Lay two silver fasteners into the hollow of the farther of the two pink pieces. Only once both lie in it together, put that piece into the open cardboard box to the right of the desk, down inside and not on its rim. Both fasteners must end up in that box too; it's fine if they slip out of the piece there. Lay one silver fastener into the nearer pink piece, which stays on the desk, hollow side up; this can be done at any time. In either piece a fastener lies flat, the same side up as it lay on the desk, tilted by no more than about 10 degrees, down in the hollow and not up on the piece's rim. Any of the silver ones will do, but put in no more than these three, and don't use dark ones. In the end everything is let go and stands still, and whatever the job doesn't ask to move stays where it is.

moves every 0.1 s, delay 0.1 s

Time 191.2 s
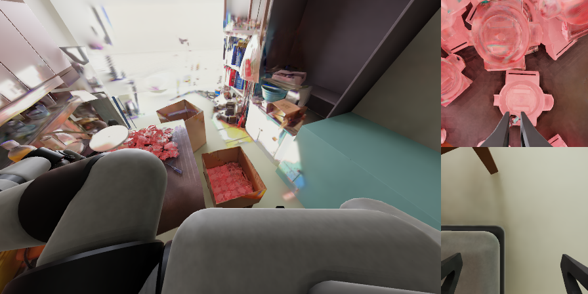C545 R584714296499593537600501499089e575605221 L361635338519594529584500446010e409551264

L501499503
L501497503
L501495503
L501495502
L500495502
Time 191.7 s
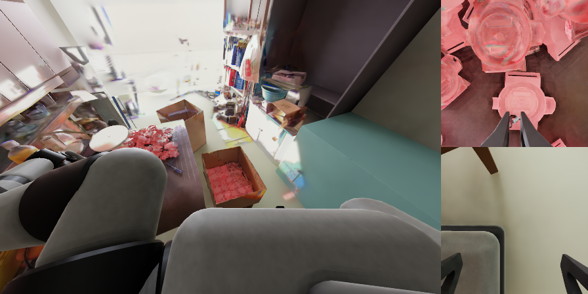C545 R584714296499593537600501499089e575605221 L361636339519594530584500446010e409552264

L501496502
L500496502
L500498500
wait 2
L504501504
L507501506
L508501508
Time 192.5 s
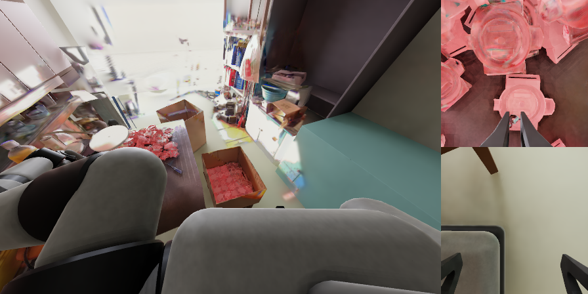C545 R584714296499593537600501499089e575605221 L362634340520593530584500445010e409552264

L507501506
L504503504
L503505502
L502507501
L500508499
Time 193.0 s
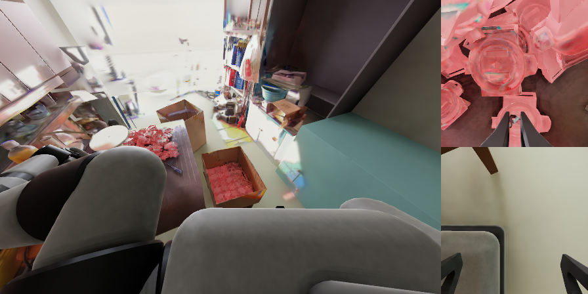C545 R584714296499593537600501499089e575605221 L364635343520593531583500445010e409553265

L499507499
L499506499
L500504499
L500502500
hold
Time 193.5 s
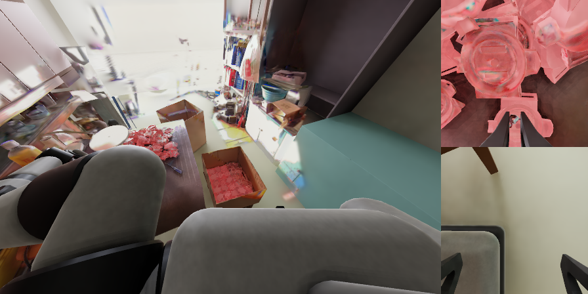C545 R584714296499593537600501499089e575605221 L364637342520593530584500446010e410554266

hold
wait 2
L500500500500500500514
L500500500500500500505
hold
hold
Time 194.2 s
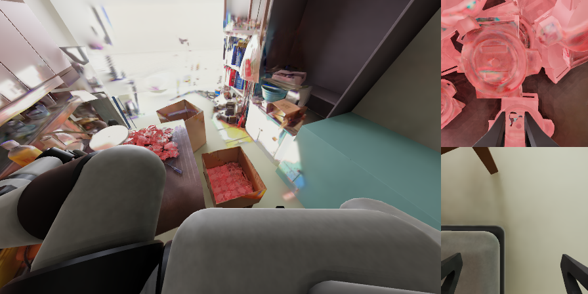C545 R584714296499593537600501499089e575605221 L364637343520593530584500446014e410554266

hold
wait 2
L500491500
L500482500
L504480494500497500500
L507484487499494501500
